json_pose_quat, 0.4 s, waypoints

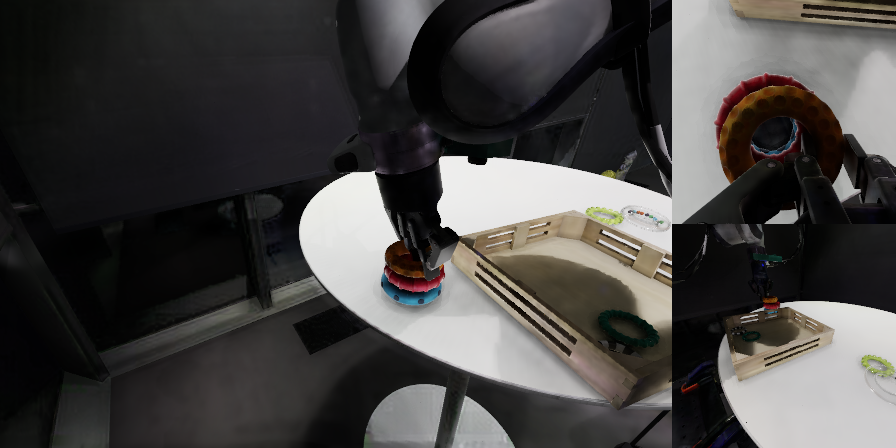R 546 264 79, -7 -26 -96, -99 16 2, 25. Camera 278 557 360, 77 -42 -48, -50 -86 -4
{"arm": {"position": [0.546, 0.264, 0.079], "rotation": [0.110, 0.645, -0.752, 0.078], "gripper": 0.025}}

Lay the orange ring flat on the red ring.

{"arm": {"position": [0.555, 0.259, 0.079], "rotation": [0.114, 0.637, -0.757, 0.095], "gripper": 0.000}}
